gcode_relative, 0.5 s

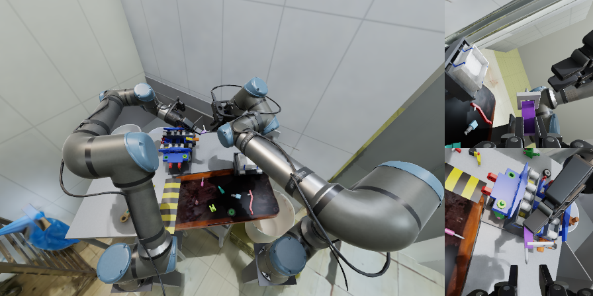R 520 -45 365, 24 52 -82, 86 28 43, 24. L 529 30 323, -42 -87 -25, -43 -5 90, 14. Camera -92 -51 951, 63 -4 -77, -4 -100 2

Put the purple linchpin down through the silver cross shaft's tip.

T1 G91 G1 X61.0 Y18.2 Z-25.5 A3.4 B12.8 C-1.7 S23.9
T2 G91 G1 X28.3 Y63.2 Z-2.7 A17.2 B17.3 C14.2 S0.0
